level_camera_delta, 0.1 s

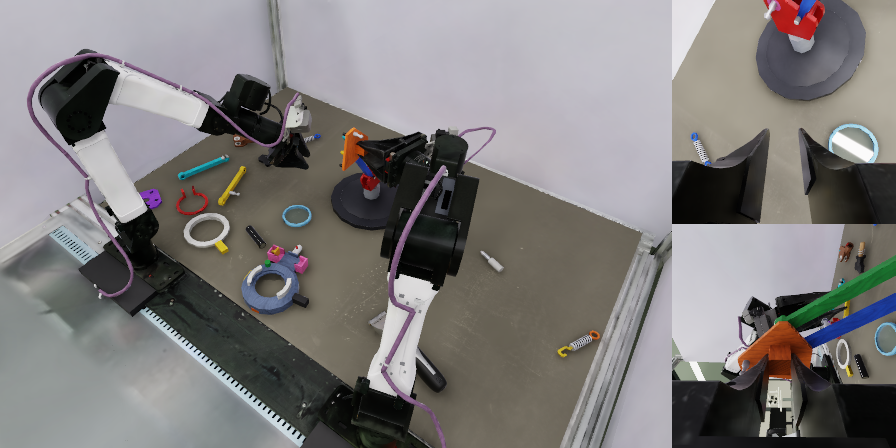R 58 547 720, -62 0 78, 1 100 1, 21. L -75 652 821, 85 51 9, -7 28 -96, 31. Camera 776, 0 73 68, 100 1 0

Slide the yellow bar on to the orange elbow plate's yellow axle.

R500500500500500500479 L468504512492471503501
